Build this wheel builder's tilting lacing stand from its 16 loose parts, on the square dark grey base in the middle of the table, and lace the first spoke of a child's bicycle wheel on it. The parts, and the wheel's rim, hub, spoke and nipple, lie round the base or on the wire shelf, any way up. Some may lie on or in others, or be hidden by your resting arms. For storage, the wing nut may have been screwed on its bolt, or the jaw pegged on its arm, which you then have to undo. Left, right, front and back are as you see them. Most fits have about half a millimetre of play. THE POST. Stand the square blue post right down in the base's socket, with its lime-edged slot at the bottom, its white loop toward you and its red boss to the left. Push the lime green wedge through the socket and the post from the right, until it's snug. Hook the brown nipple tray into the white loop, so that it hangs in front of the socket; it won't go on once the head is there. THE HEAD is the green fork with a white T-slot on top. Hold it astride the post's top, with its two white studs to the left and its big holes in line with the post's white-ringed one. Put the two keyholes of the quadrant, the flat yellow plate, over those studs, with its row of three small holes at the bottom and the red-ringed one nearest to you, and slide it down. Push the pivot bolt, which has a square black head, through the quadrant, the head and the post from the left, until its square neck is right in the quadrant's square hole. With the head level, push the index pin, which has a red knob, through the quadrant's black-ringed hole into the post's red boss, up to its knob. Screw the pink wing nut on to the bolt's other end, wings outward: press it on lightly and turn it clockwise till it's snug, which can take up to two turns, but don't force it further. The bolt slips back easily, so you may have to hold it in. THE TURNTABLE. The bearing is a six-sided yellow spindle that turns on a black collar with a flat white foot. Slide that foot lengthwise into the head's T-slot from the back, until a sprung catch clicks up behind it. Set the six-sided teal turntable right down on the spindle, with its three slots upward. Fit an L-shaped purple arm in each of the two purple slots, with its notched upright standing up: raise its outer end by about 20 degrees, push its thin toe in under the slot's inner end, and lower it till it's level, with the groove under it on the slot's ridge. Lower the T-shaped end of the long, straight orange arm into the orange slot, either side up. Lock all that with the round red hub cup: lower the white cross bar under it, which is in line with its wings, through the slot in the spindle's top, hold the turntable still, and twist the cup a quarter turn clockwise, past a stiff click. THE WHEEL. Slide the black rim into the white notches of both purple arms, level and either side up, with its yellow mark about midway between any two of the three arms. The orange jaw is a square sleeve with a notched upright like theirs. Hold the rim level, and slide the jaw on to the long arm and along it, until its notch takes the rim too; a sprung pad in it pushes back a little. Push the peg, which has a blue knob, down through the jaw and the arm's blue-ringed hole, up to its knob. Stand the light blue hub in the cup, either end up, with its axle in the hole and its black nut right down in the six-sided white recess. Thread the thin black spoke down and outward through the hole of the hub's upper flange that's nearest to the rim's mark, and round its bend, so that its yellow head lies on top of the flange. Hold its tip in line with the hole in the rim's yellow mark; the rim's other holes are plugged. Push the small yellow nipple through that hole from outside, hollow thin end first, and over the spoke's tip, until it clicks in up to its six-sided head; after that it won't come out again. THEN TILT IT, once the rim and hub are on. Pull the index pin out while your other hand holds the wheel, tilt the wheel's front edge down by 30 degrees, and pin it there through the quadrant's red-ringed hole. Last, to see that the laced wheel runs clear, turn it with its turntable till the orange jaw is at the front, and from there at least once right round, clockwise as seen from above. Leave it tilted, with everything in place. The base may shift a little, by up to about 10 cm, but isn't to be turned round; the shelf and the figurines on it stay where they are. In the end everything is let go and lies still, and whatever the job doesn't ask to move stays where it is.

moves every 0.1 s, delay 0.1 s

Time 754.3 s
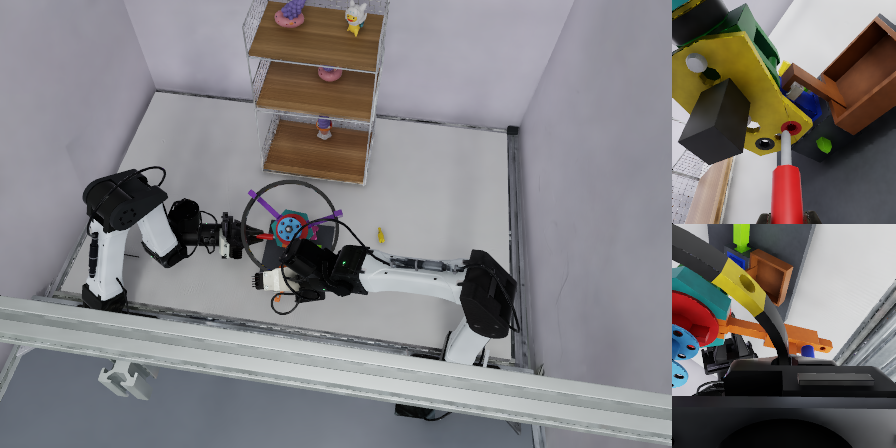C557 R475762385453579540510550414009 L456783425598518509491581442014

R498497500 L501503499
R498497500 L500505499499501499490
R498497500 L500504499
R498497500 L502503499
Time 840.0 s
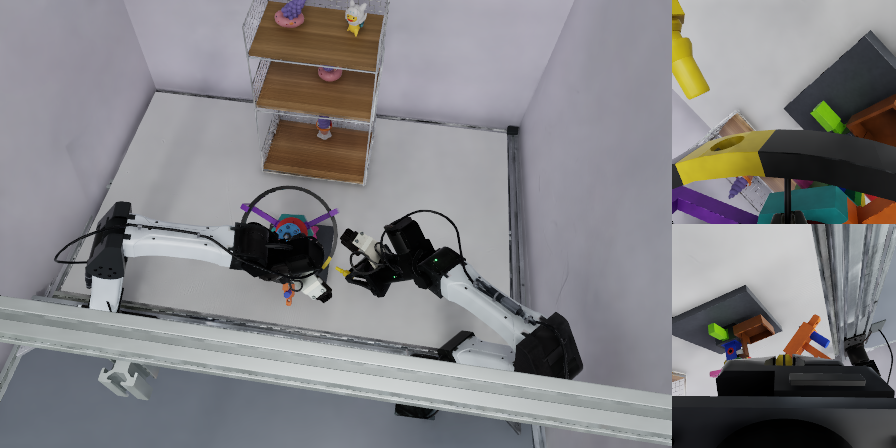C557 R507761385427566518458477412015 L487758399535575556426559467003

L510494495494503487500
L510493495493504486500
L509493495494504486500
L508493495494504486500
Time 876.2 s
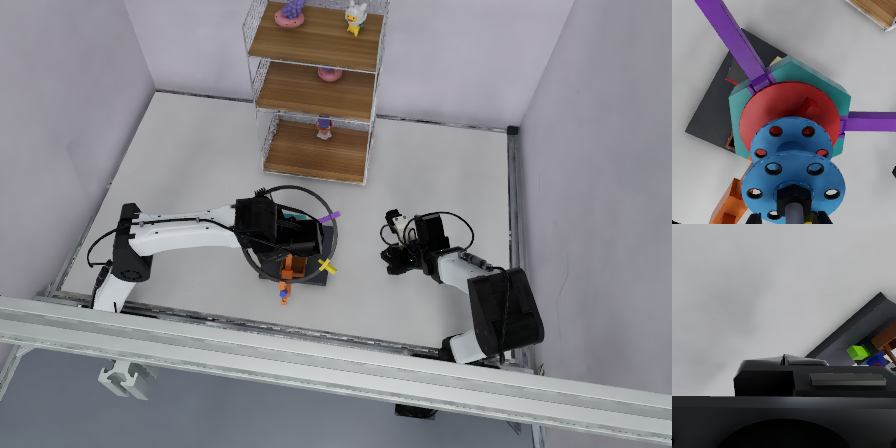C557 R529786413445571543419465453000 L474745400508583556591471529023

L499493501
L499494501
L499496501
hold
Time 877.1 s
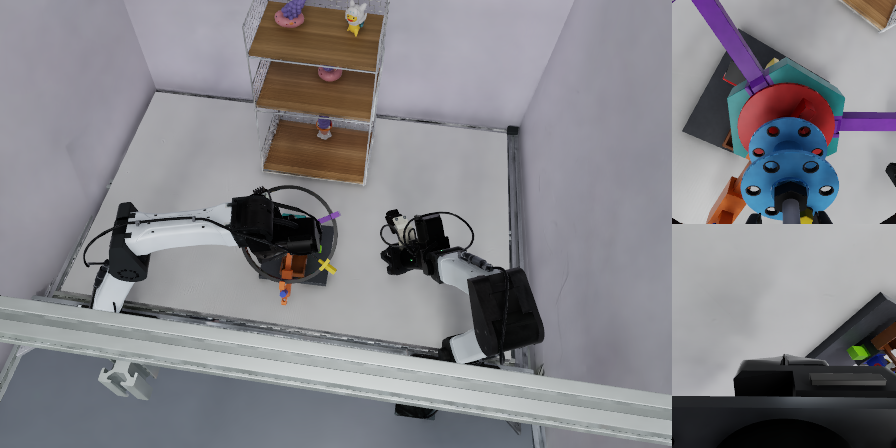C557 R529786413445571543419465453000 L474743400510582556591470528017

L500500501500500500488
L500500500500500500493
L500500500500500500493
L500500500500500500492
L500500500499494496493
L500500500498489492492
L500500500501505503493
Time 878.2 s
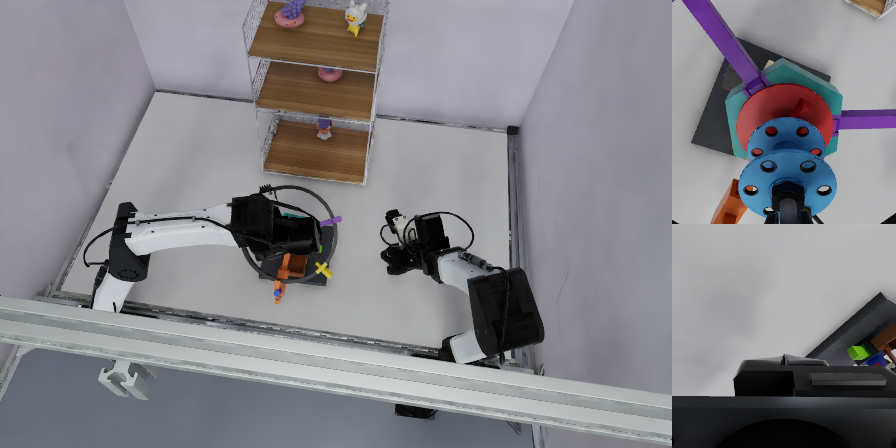C557 R529786413445571543419465453000 L474743401510582556597480512008

L501500501508557539493
L501500501508558540493
L502500501509559540493
L502500501508559540492
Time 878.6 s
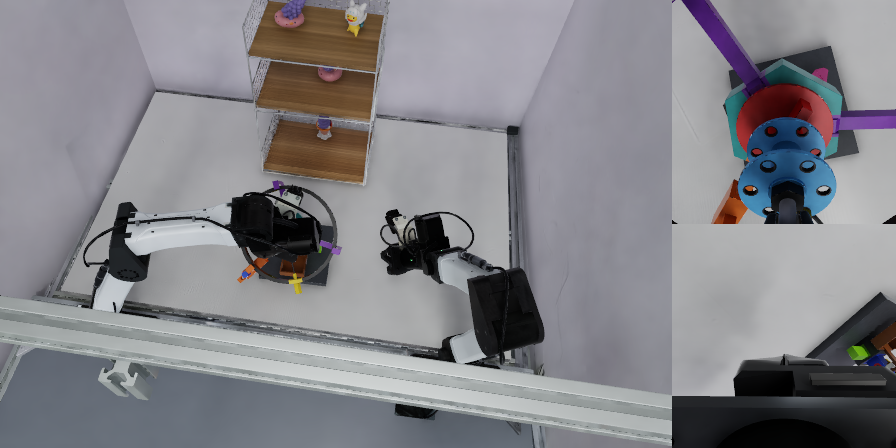C557 R529786413445571543419465453000 L473743400509583555591516461008

L503500500508559540492
L503500500508559540493
L504500500508559540492
L504500500508559539492
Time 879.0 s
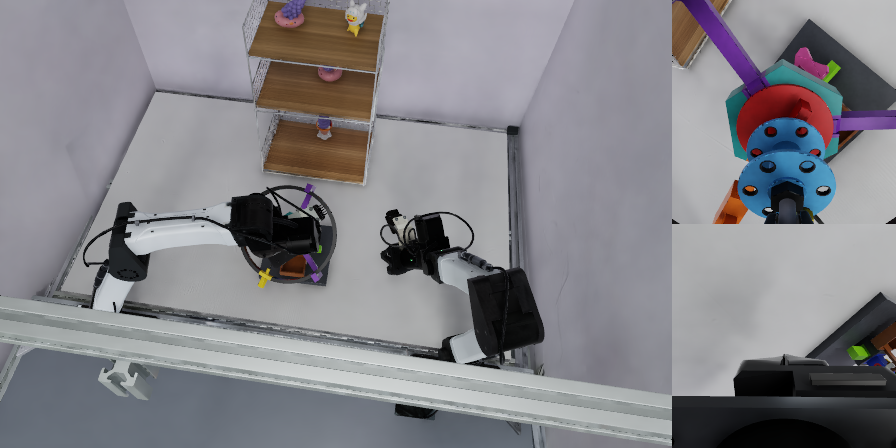C557 R529786413445571543419465453000 L473743401508583556546546424008

L505501499508559539492
L505501499508559539492
L505501498507560540493
L505502498507560540492
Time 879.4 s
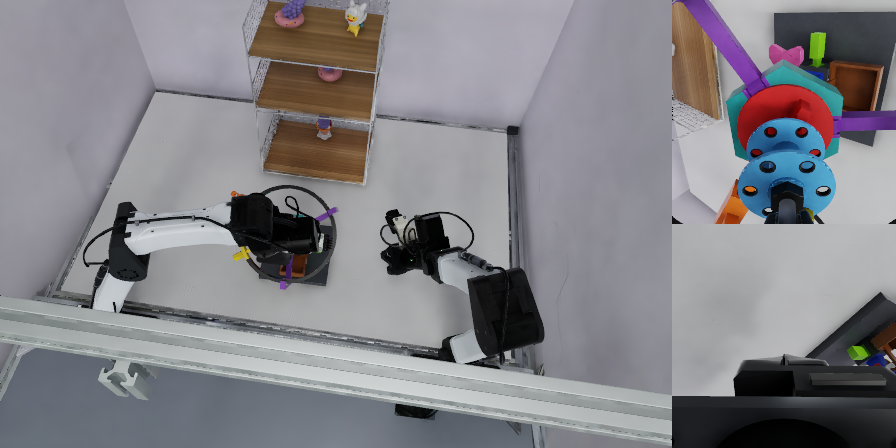C557 R529786413445571543419465453000 L473743401508582556481557420008

L505502497507560540492
L505502497506559540492
L505503497506559540492
L505503496504544529492
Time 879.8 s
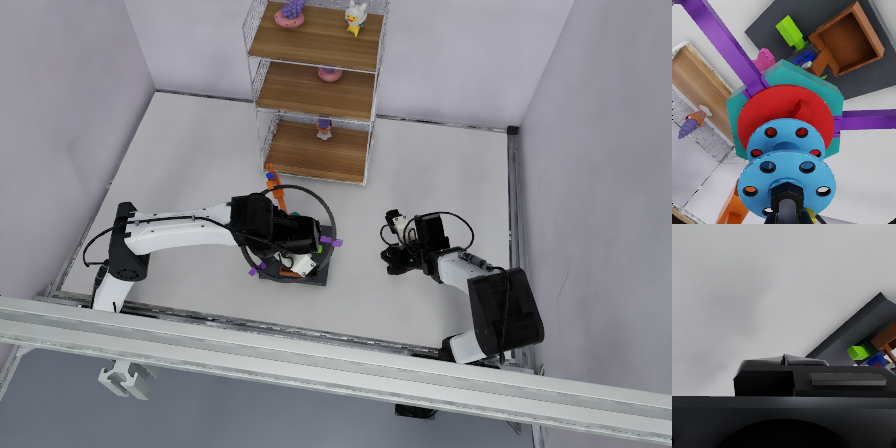C557 R529786413445571543419465453000 L473743401508582557425543450008

L504503496502528518492
L504503496500515509492
L504503496499508504493
L503503496498504502492
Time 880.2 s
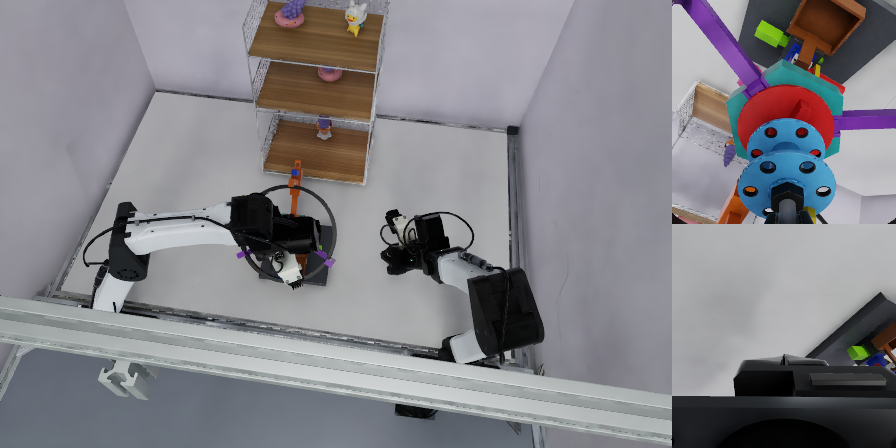C557 R529786413445571543419465453000 L473743401508581558407527475008

L503503496498502501493
L503503496
L503503496
L503503496
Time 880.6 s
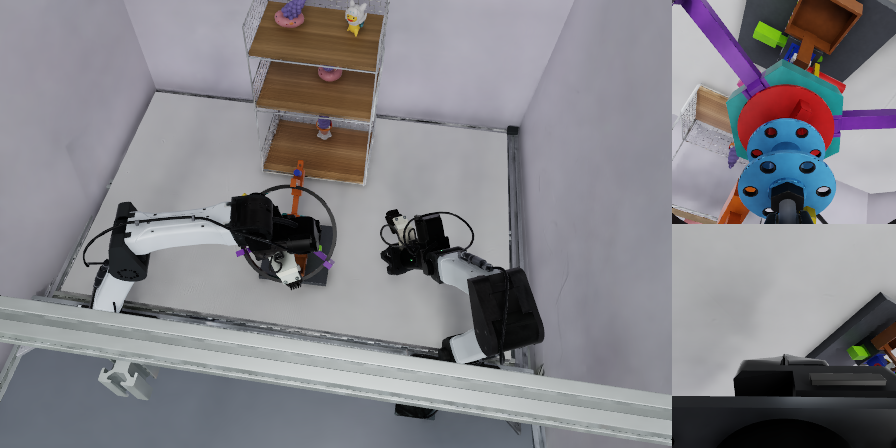C557 R529786413445571543419465453000 L473743401508581558406525478008

L503503496
L503503497
L503503497
L503503497
L503503497
L502503498
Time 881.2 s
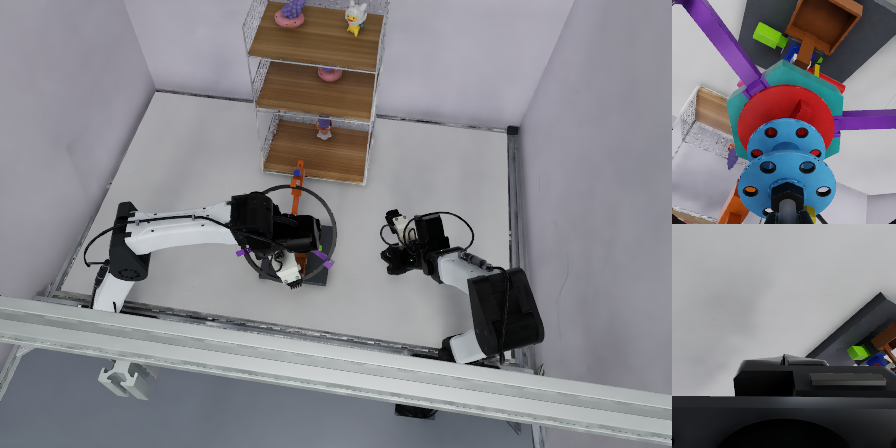C557 R529786413445571543419465453000 L473742401508582557406525477008

L502502499
L502502499
L502502499
L502502499
L501502499
L501502499
L501502499
L501502499
L501502499500500499519
L501502499500500499518
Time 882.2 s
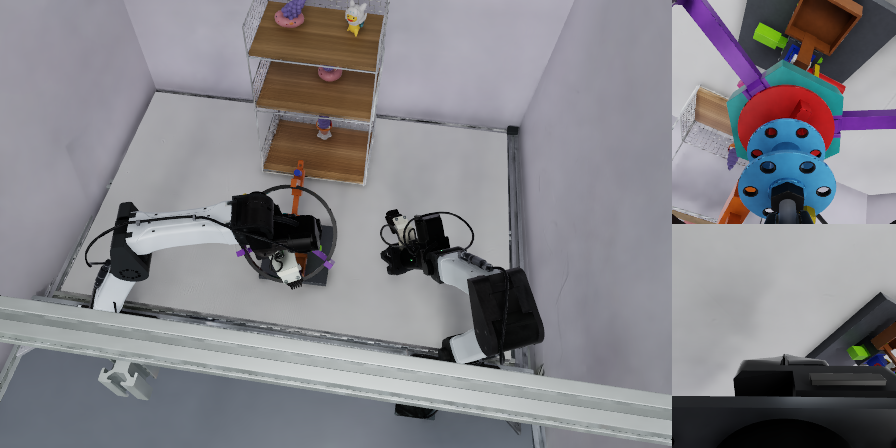C557 R529786413445571543419465453000 L473743401508582557406525477008

L501502500500500500516
L495501502
L493500503502500503500
L493500503502500503500
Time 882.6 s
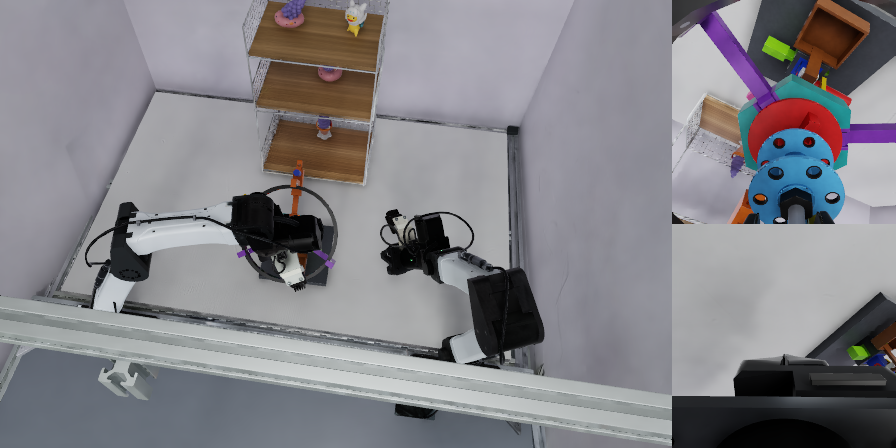C557 R529786413445571543419465453000 L475743400511583554407527477025

L494499503502500502500
L496496503
L496495503
L496494503
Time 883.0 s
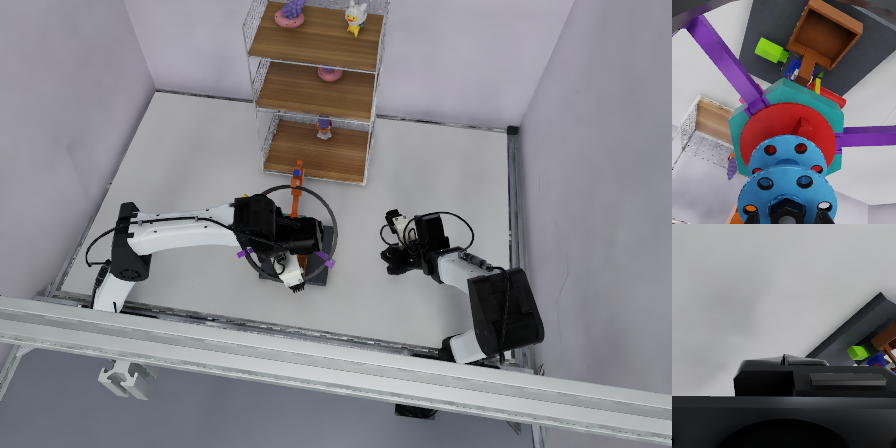C557 R529786413445571543419465453000 L475745400509583554406525477025

L497494502
L497495502
L497495501
L498495501
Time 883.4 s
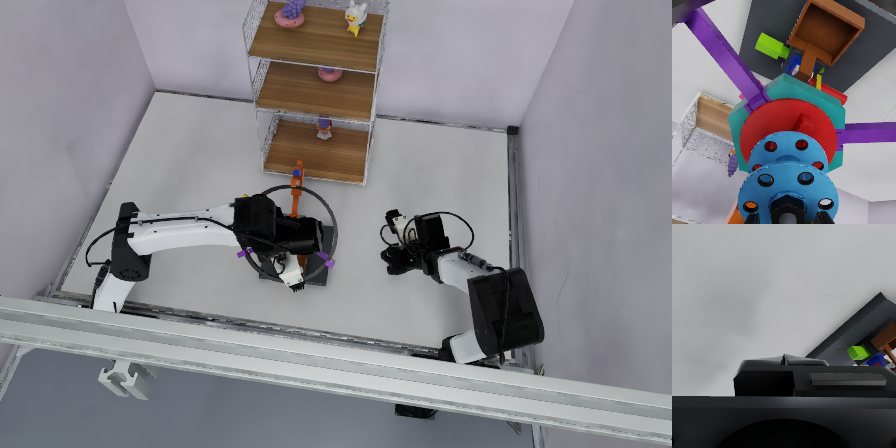C557 R529786413445571543419465453000 L474744401509583556406526477025

L498496500
L499496500
L499497500
hold
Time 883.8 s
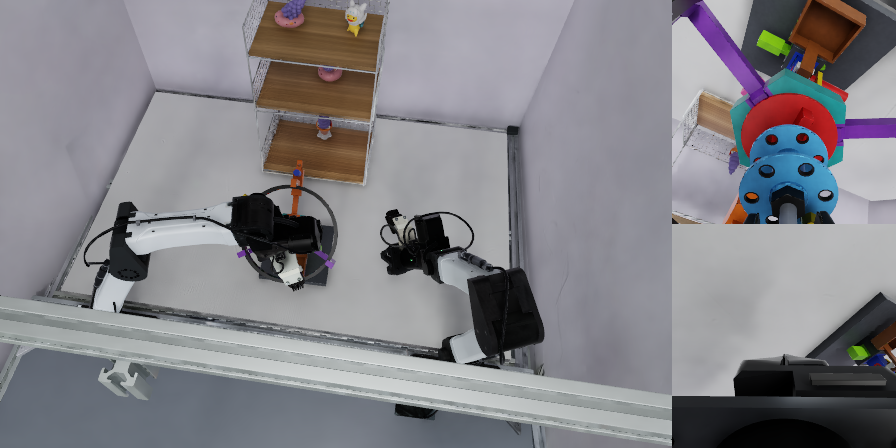C557 R529786413445571543419465453000 L474743401510582556406527477025

hold
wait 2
L501500500498482488500
L501500500495465476500
L501500500493450465500
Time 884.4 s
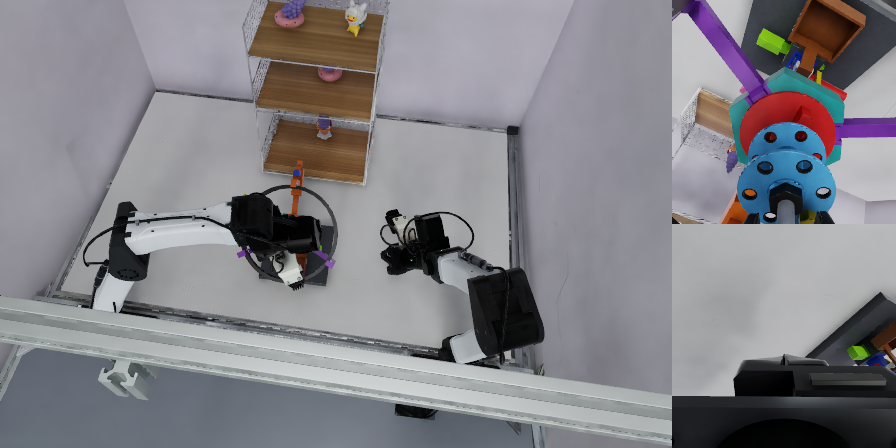C557 R529786413445571543419465453000 L474743401509582556410531468025

L502500500492441459500
L502500500491437456500
L502500500491434454500
L502500500491433454500
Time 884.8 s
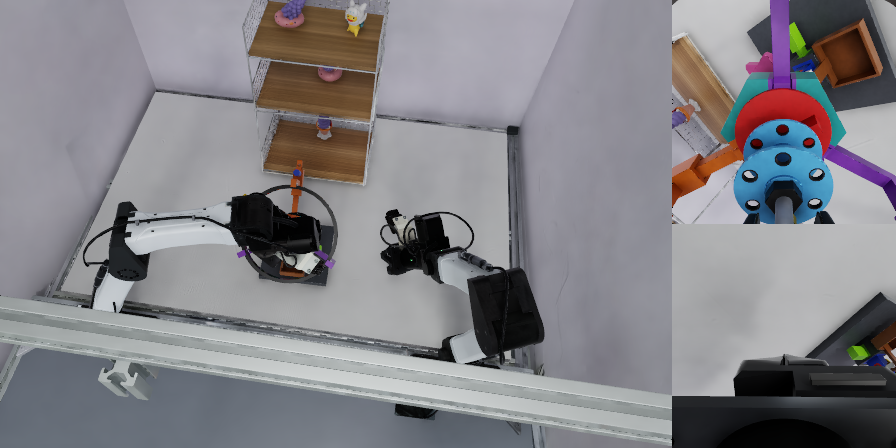C557 R529786413445571543419465453000 L473743401509583556447551432025

L502500500491433453500
L503500500491433453500
L504500500491432452500
L504500500491432452500
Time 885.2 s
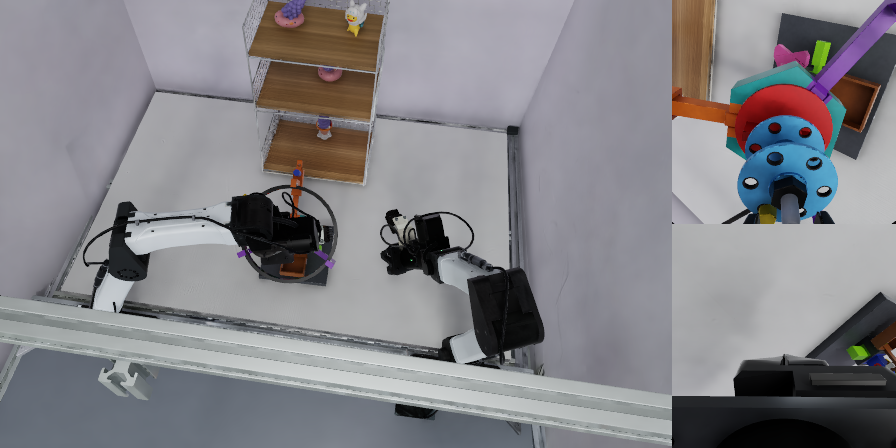C557 R529786413445571543419465453000 L473743401508583555517554417025

L504500500491432452500
L504500500491432452500
L504500500491432452500
L504500500491432452500
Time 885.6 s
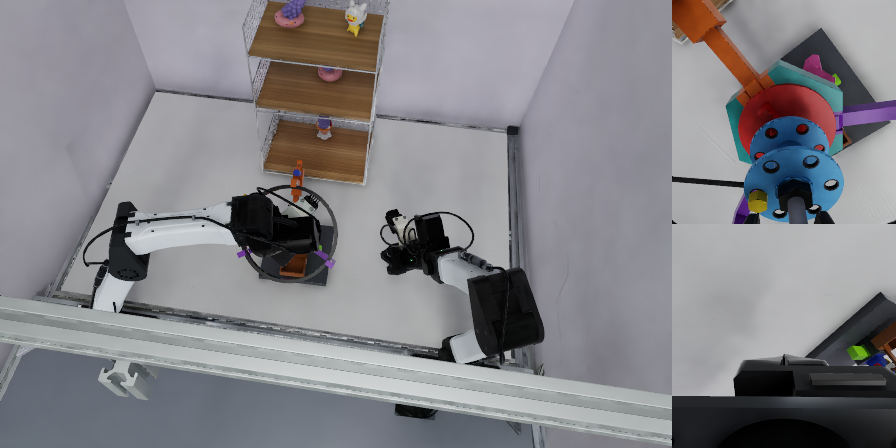C557 R529786413445571543419465453000 L473743401509583555584524451025

L503499500491433452500
L503500500491433453500
L503500501491433453500
L503500500493450464500
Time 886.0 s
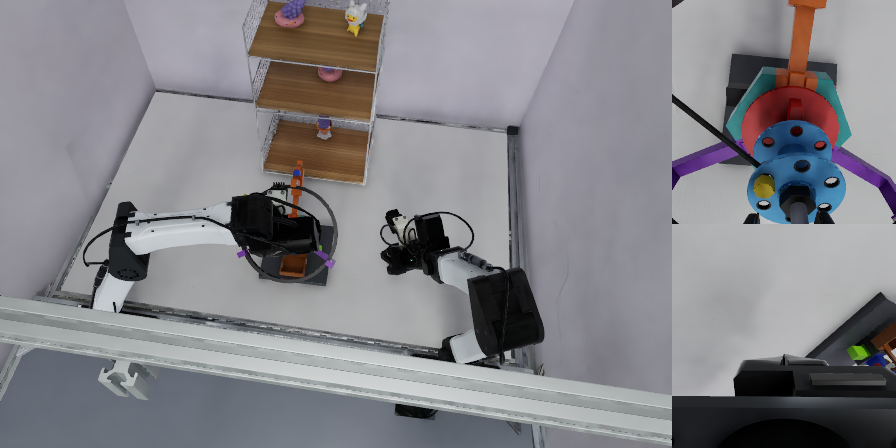C557 R529786413445571543419465453000 L473743401509583556599488502025

L503500501496467476500
L503500500498482487500
L503500500499490492500
L503500500499494495500
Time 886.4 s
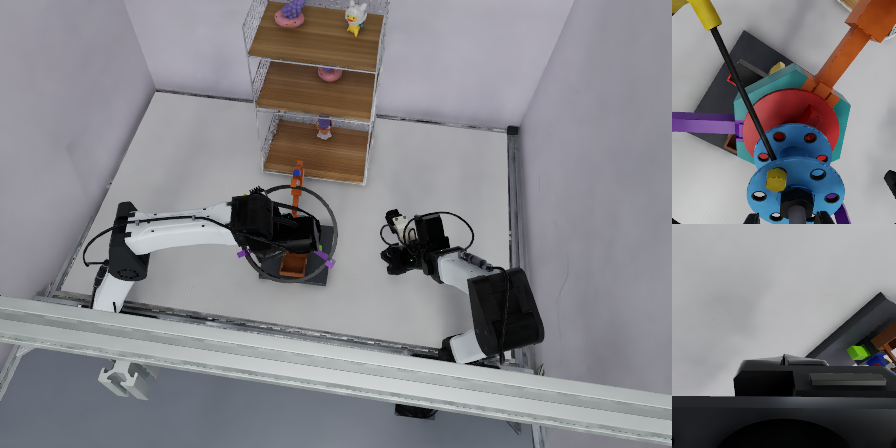C557 R529786413445571543419465453000 L473743401509583556589468533025

L503499501500496496500
L503500500500498497500
L503500500
L503500501
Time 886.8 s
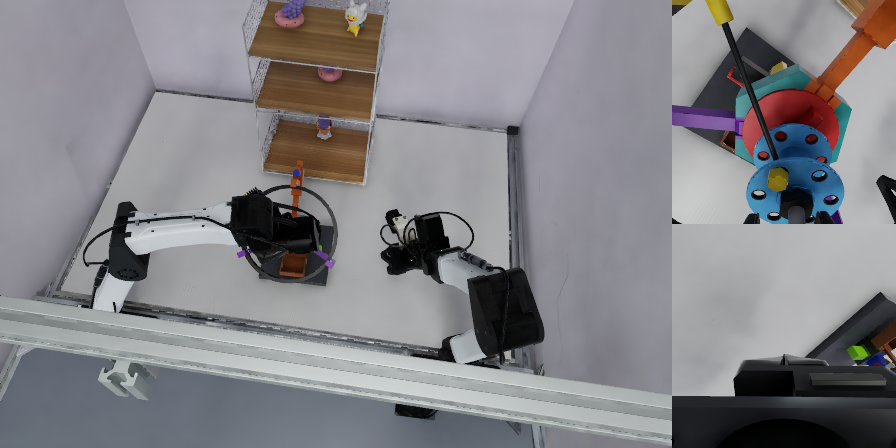C557 R529786413445571543419465453000 L473743401509582556586465537025

L502500501
hold
hold
hold
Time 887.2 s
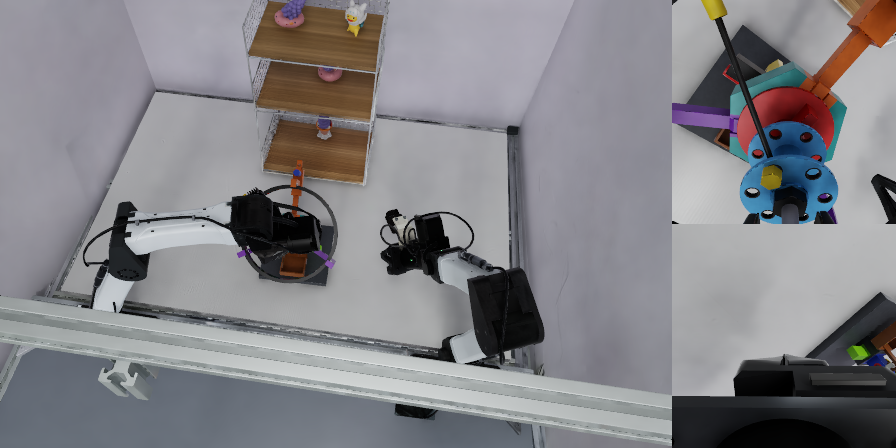C557 R529786413445571543419465453000 L474743401510582556585464538025

hold
hold
L499500500500500501475
L499500500500500501475
